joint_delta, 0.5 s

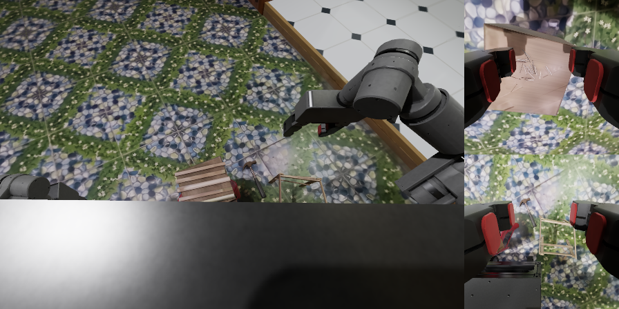R joints 146 -82 32 96 40 -109 -116, 560 -263 302, 28 0 -96, 0 -100 0, 106. L joints -72 -63 98 -87 -29 71 63, 267 583 -37, -10 -5 -99, -94 -32 12, 106. Torso joints 435. Base. Camera 137 -2 984, 43 0 -90, 1 -100 1

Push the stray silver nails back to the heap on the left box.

R500500500500500500500499 L546524461583498414550499 B500500500
